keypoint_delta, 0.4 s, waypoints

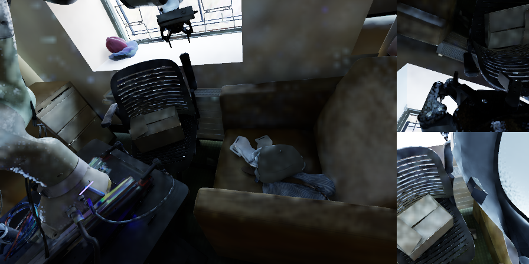R -155 301 913, -2 97 24, -100 0 -10, 87. Camera 797, -15 70 69, 98 21 0

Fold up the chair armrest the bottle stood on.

R500500500505501502496501499
